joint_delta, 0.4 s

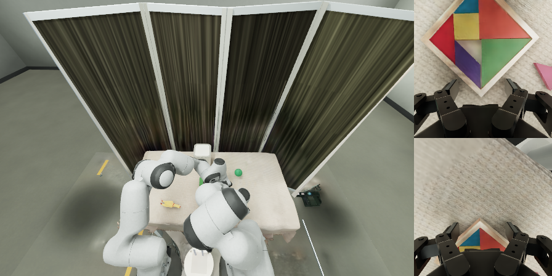R joints -83 -26 110 -166 101 156 36, 299 -219 17, 14 8 -99, -51 86 -1, 70. L joints -1 42 -40 -116 29 143 46, 421 -148 15, -14 -8 -99, -52 86 0, 70. Camera -110 -56 1147, 69 2 -72, 2 -100 0

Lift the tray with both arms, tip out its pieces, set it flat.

R489499502501504495487475 L501499499502500498500475
